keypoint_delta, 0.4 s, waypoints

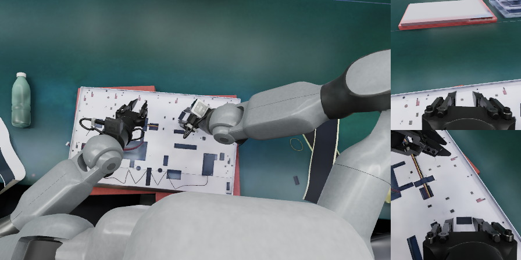R -44 978 275, -43 85 29, 49 -5 87, 39. L -179 924 309, 18 65 74, 97 0 -23, 32. Camera 1073, 0 97 22, 100 0 0

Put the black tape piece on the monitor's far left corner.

R543473491497499489496499500 L512503495499503496508502497
